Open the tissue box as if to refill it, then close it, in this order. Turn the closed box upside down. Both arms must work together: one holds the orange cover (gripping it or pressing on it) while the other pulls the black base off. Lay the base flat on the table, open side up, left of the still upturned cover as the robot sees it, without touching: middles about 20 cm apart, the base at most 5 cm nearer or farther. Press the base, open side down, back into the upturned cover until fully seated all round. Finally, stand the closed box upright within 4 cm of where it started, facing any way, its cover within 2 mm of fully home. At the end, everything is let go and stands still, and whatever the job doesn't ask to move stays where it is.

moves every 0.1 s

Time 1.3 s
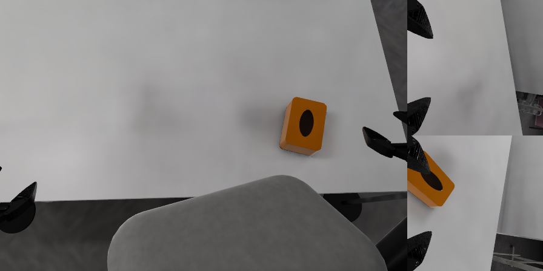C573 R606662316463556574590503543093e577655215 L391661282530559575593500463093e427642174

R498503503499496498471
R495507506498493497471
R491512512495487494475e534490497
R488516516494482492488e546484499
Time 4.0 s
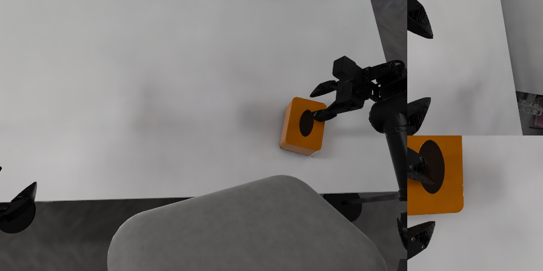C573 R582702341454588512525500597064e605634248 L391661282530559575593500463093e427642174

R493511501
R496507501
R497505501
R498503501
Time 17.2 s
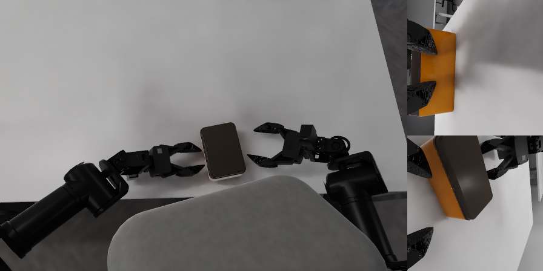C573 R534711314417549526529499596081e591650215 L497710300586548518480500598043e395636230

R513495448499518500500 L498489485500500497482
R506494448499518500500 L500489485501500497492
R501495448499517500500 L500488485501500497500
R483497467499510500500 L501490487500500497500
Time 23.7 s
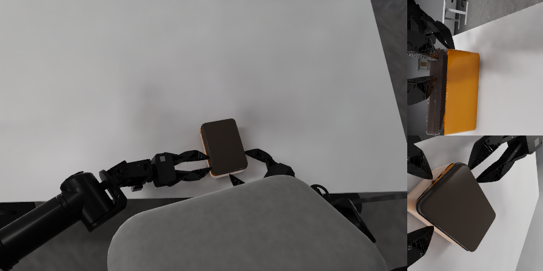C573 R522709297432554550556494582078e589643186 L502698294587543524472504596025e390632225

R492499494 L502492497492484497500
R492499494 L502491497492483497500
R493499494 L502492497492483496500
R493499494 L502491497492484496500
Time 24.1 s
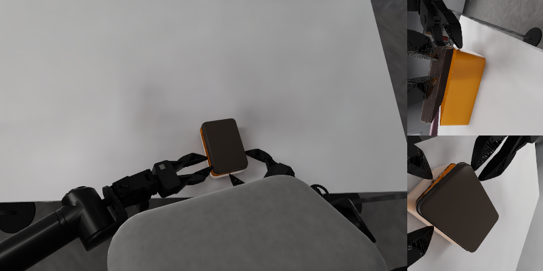C573 R522709297432554550556494583078e589643186 L502696294580544540449516584025e388632219

R493499494 L502494497490487493500
R493500494 L503496497488491489500
R494500495 L502498498487492487500
R494500495 L501498498487492487500
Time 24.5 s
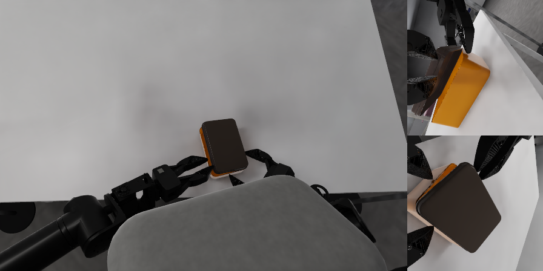C573 R522709296432554550556494583078e589643186 L503695293580540544442535573025e389633215

R494500495 L501499498487492488500
R495500495 L502499498487493488500
R495500496 L502499498487493487500
R495500496 L502499498487493487500
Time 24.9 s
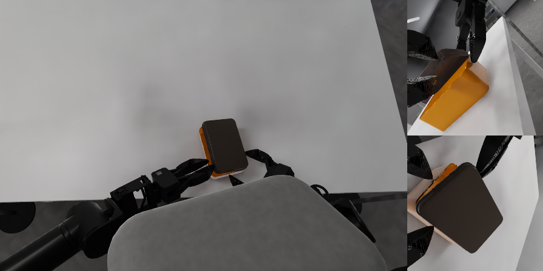C573 R522709296432554550556494583078e589643186 L503694293582533547444561555025e391635212

R495500495 L502499498486494487500
R495500495 L502499498486494487500
R495500496 L502500498487496487500
R496500496 L503500498488498486500
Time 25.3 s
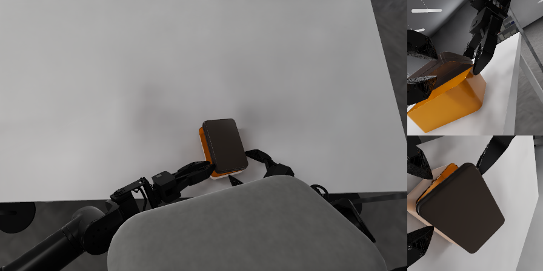C573 R522709296431553549555495583078e589643186 L504693292584527547453579540025e393636210

R497500497 L503500499488500486500
R497500497 L503500499487501486500
R497500497 L503500499487502486500
R497501497 L503500499488502486500
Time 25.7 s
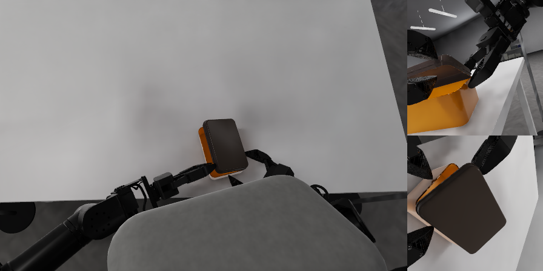C573 R521709296431553549555495583078e589643186 L505693291589516542472593524025e395639211

R498501498 L503501499488502486500
R498501498 L503501499487503486500
R498501498 L503501499486504487500
R499501498 L503500499487505488500
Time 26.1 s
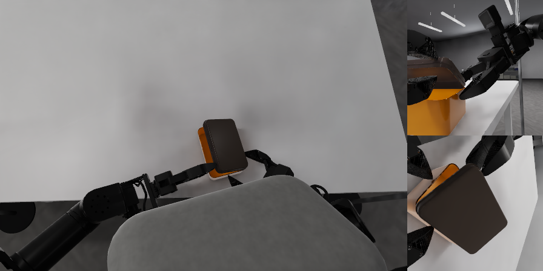C573 R521709296431553549555495583078e589643186 L506692291594502535496600504025e399642216

R499501498 L502501500493503493500
L500502501
L500502500
L500502500
L500502500
L500502500
L500502500
L500502500
L500502500
L500502500
L500502500
L500502500
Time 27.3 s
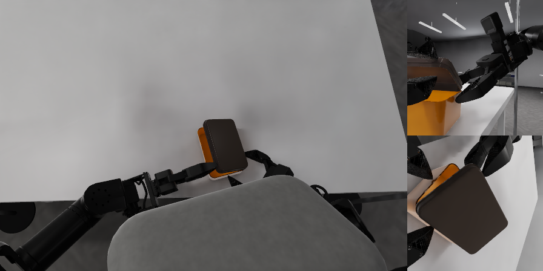C573 R521709296431553549555495583078e589643186 L507692291594499533500600500026e400643219

L500501500499499501475
L500499500499499501475
L499502500500500501483
R499500498 L498504499500500502489
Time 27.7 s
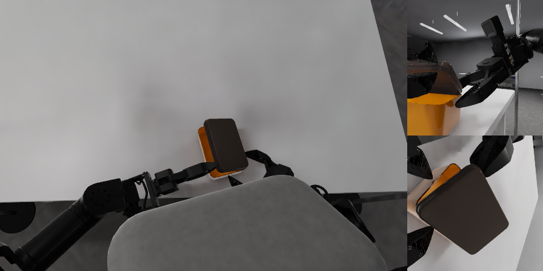C573 R521709296431553549555495583078e589643186 L507690291594498534502600500012e400642218

R499500499 L496503499499500502490
L494502499499500502490
R499500500 L492501498
R499501501 L492500498
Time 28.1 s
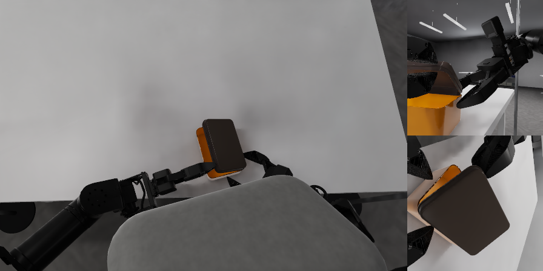C573 R520709295430553548554496584077e589643186 L506689291594500534500600500011e398641218

R500500503 L493498498
R501500505 L494495499
R502500505501501500514 L496492499
R502500505 L497489500
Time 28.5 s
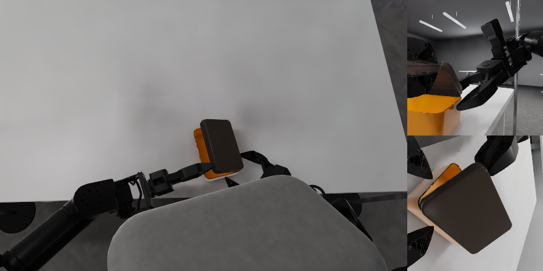C573 R519709295429552547554497584082e588643186 L504687290594501533499600499010e396639217

R503501505501502499496 L498489500
R503500505501502499491 L498492501
R503500504500501499490 L499496501
R504500504500501499495 L499498501
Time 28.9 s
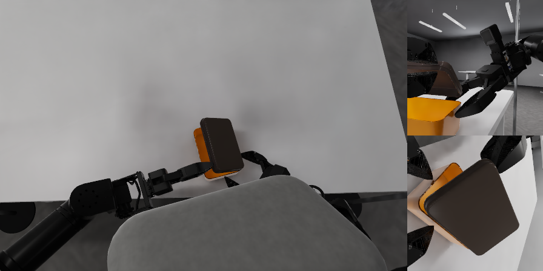C573 R518709295430553548555497584076e588644186 L504684290594501533499600499010e395638217

R504499504
R503499503
R503500503 L498500501
R502500501 L498500501
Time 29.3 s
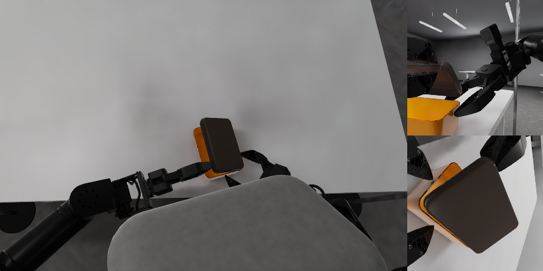C573 R519709296430553548555496584076e588644186 L504684290594501533499600499010e395638217

hold
hold
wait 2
L499493501
R501500499 L499486502
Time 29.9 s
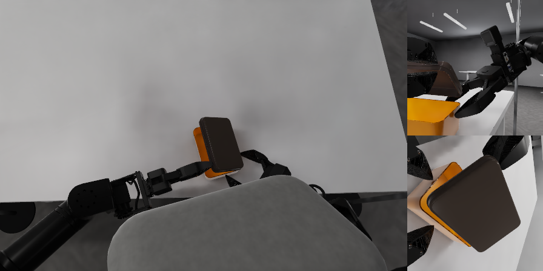C573 R519709296430553549555496583076e588644186 L503683290594501534500600499010e394637216

R502500499 L494478508497499499491
R502500499 L491472512493499499491
R502500499 L487469518486498498491
R502500498 L485467523479497496491
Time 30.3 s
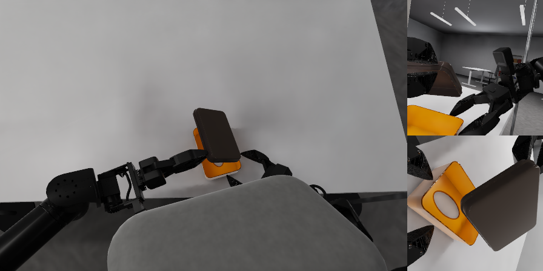C573 R520709296431553549555496583076e588643186 L499671296593504537504598481010e389632217

R502500498 L482469527475496496491
R501500497 L482472529473495495491
R500500498 L482477529472495495491
L482481529471494494491
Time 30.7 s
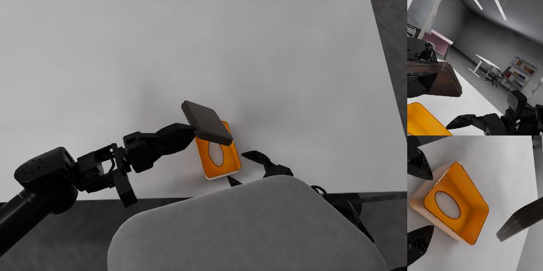C573 R521709295431553549555496583076e588643186 L491661308590513541515580442010e384626220

L481484529470493494491e494492502
L481488528470493493491e496493502
L479490528470492492491
L478495526470492493491
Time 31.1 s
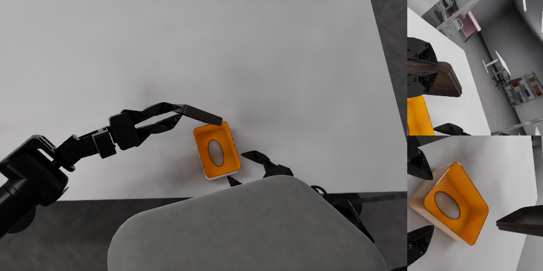C573 R521709295430553549555496583076e588643186 L483657320588522543531542415010e381622222

L478498525469492493491
L478501523469492493491
L476504520469491492491e501500509
L474508519469491493491e504503510
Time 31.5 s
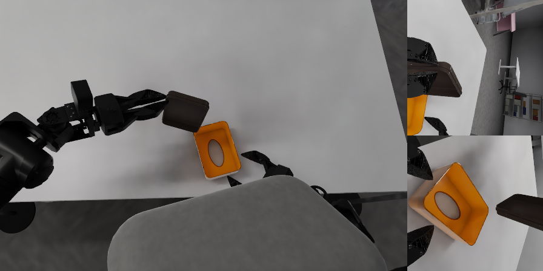C573 R521709295430553549555496583076e588643186 L475659327586532541543500410010e380619226

L475512516469491493491
L475513514469490493491
L475518508469490494491
L475521505469490494491
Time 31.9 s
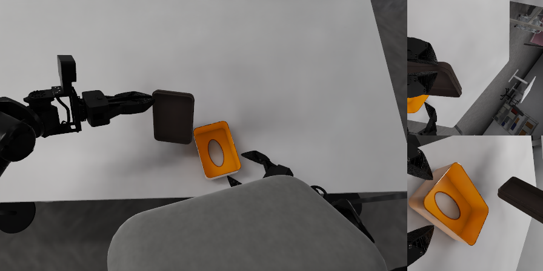C573 R521709295430553549555496583076e588643186 L463668330584543533553449432010e382620233

L476526500469490495491
L476530497470490496491
L477532492471490497491e513511517
L478534489471490498491e514511517
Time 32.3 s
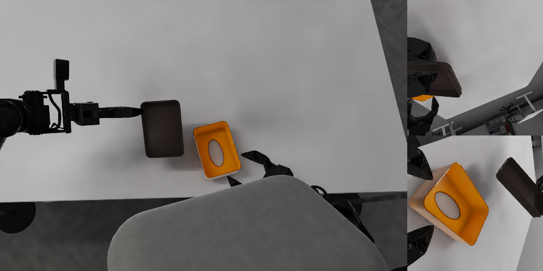C573 R521709295430553549555496583076e588643186 L453681326582552523557424469010e386623240

L480535487473489498491
L479538485475489500491
L480546480478491500491
L482549480481492500491
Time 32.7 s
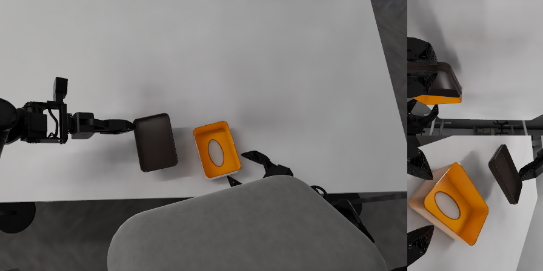C573 R521709295430553549555496583076e588643186 L444698319580558516558419505010e391626245

L488544484487495500491
L494536490494498500491
L498525496
L500519497
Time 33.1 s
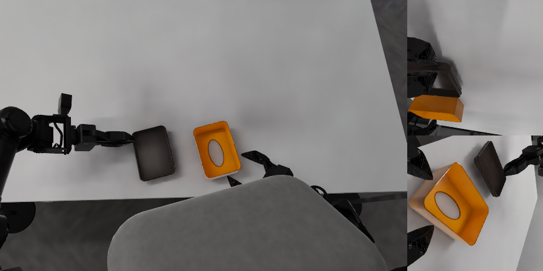C573 R521709295430553549555496583076e588643186 L441711315579560513558420514010e394628248

L501512500
L502509500
L502506501
L501504501e499496504
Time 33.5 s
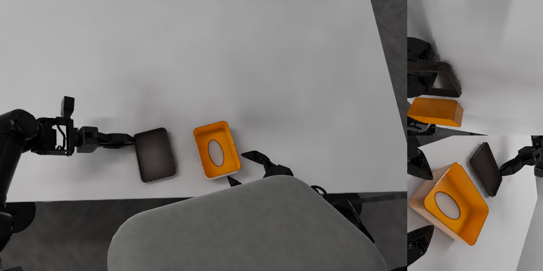C573 R521709295430553549555496583076e588643186 L442715315579559513558420514010e396628249

L501502501e498496503
L498502499
hold
hold
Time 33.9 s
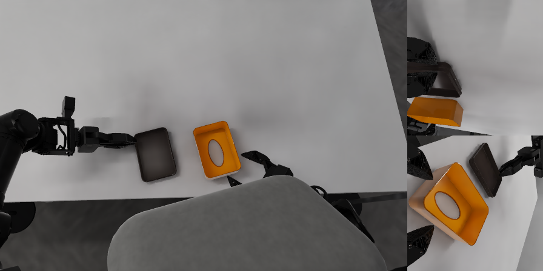C573 R521709295430553549555496583076e588643186 L442715315579559513558420514010e395627250

L499500501500500500514
L499498501500500500511
L496497500500500500508
L493497498
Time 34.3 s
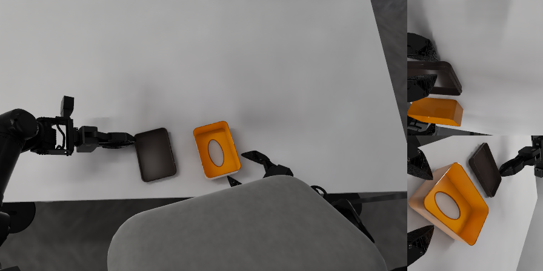C573 R521709295430553549555496583076e588643186 L441714315579559513558420514019e394627249

L492498490501499499500
L492499482502498497500
L499502473502497495500
L508502470503496494500
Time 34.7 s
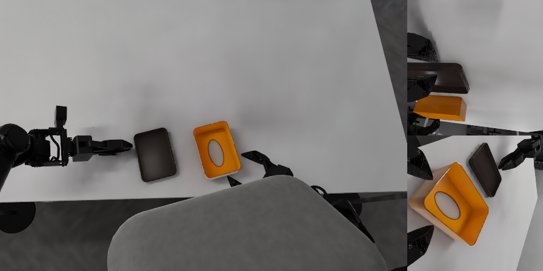C573 R521709295430553549555496583076e588643186 L440713308582554519553416513019e390627240

L509503474502497495500
L505503479501498496500
L504500489501498497500
L503501491
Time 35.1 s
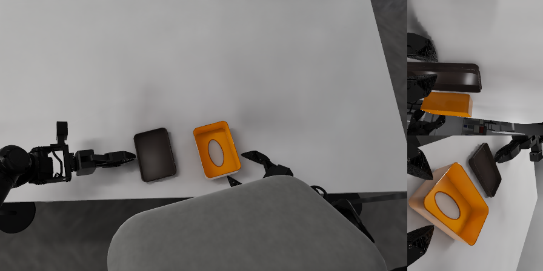C573 R521709295430553549555496583076e588643186 L442714301584550522548413513019e387628232

L502500496
L500500499
hold
hold
L504501501
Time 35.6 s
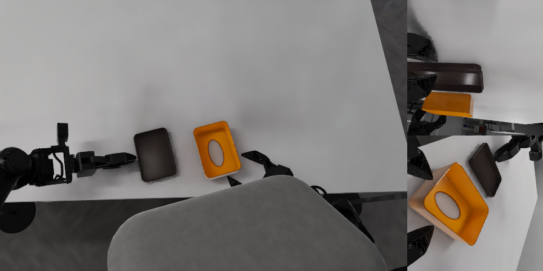C573 R521709295430553549555496583076e588643186 L442714300584550522548413513019e387628230

L507501501
L510501501
L509501501
L507500502
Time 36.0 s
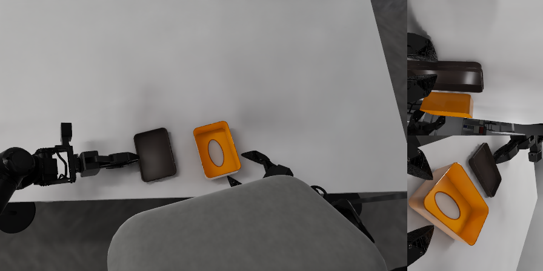C573 R521709295430553549555496583076e588643186 L445715301584550522548413513019e388628230

L505500501
L504500501
L503499501
L502499500
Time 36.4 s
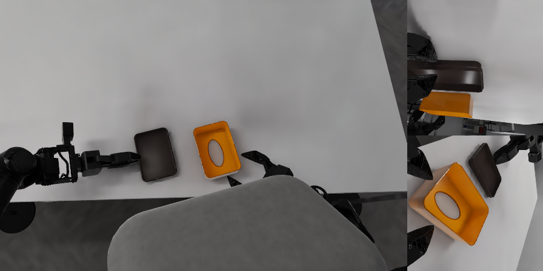C573 R521709295430553549555496583076e588643186 L446715301584550522548413513019e388629230

hold
hold
hold
hold
L500499500500500500481
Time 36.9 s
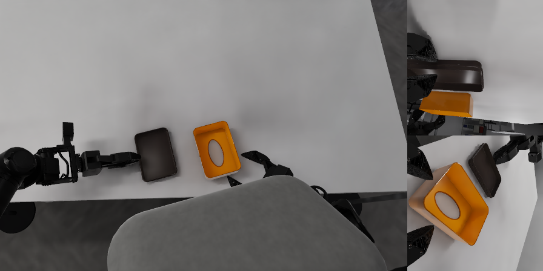C573 R521709295430553549555496583076e588643186 L446715301584550522548413513016e388629230

L500497500500500500481
L500493500500500500488
L500489500500500500491
L501478501501500500491
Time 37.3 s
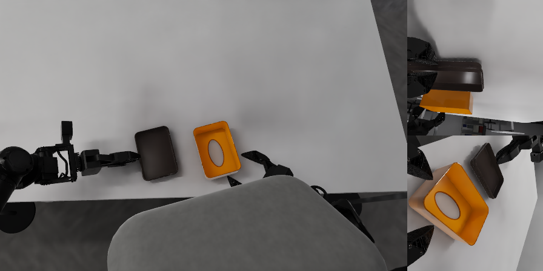C573 R521709295430553549555496583076e588643186 L447711301584550523548413513010e386627229

L503469502501501500491
L507459505508504500491
L511454508516506501491
L516456510524508503491
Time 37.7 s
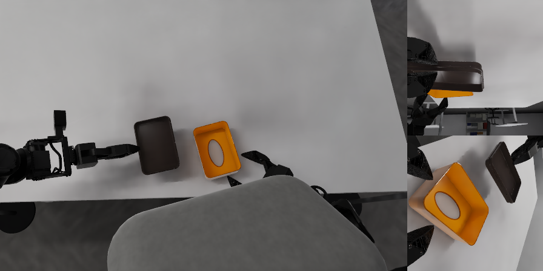C573 R521709295430553549555496583076e588643186 L449697304584548525549413501010e381621225

L519460510530510504491e491488479
L522466508533511504491e495494479
L522469509535511505491
L522474506536511507491
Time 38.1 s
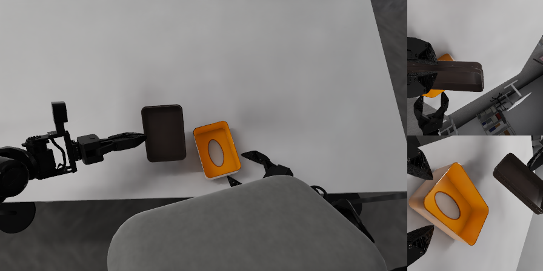C573 R521709295430553549555496583076e588643186 L458682310585539535553433448010e379618217

L523476505536511507491
L523480503535511508491
L523482503535510508491e512519486
L524485500536510508491e516524486
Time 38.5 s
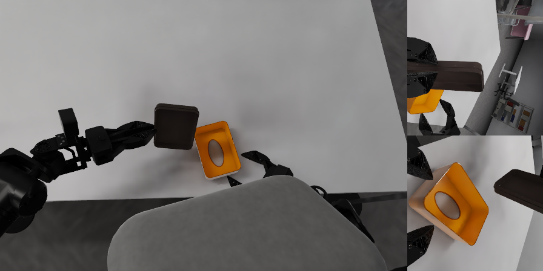C573 R521709295430553549555496583076e588643186 L466674313586531541548480415010e381622212

L524485501536510508491
L523489499536510509491
L522491498537510510491
L522495497537510509491
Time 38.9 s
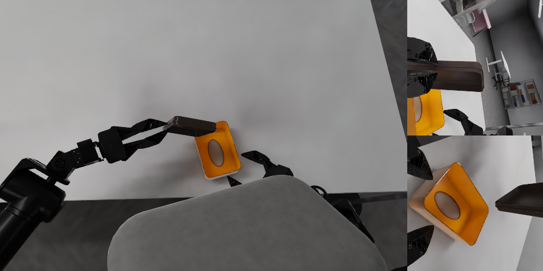C573 R521709295430553549555496583076e588643186 L475669312589520541532536413010e388631210

L522496497537510509491e528530505
L521500496536509508491e530530508
L520499497537508507491
L519504495537508507491
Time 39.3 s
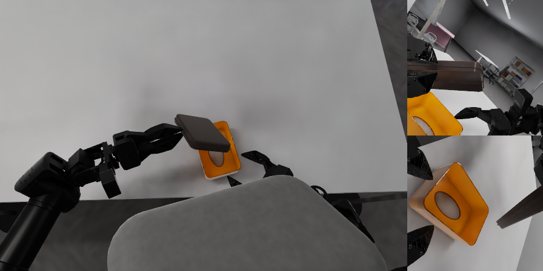C573 R521709295430553549555496583076e588643186 L485670308593511536513581443010e399642214

L520507494537508507491
L520514494536507505491
L520516494536507504491
L516520495527505503491e521511508
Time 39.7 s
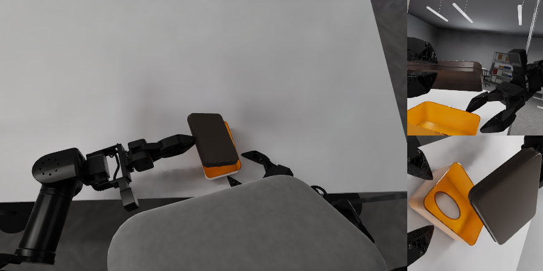C573 R521709295430553549555496583076e588643186 L493677305595503530501599486010e409649219

L514521494521504501491e514507505
L510517496510502500491
L507513499
L503510501
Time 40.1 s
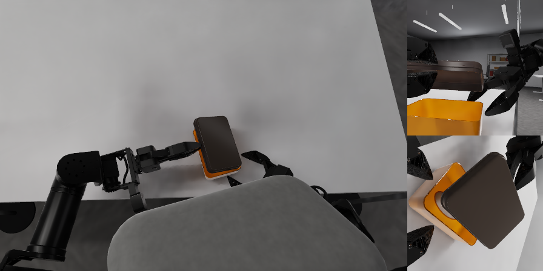C573 R521709295430553549555496583076e588643186 L496684303596500527500600500010e413650220

L502508501
L502504501
hold
hold
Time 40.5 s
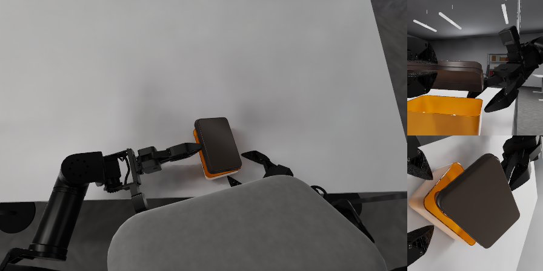C573 R521709295430553549555496583076e588643186 L496686303596500527500600500010e414650221

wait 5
L501505501
L502510502
L504510502
L505508502
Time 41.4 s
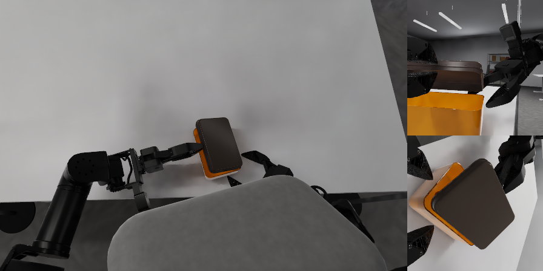C573 R521709295430553549555496583076e588643186 L497689304596500528500600500010e415651222

L504506501
L503505500
L503504501
L503504501
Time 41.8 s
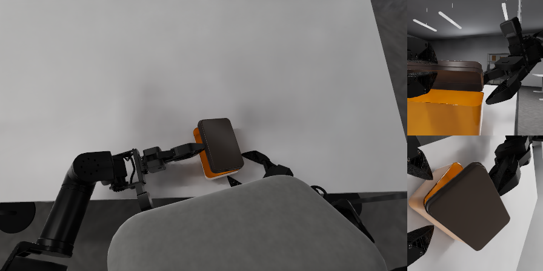C573 R521709295430553549555496583076e588643186 L499691304596500528500600500010e416651223

L502503500
L501503500
L498506499
L496509499
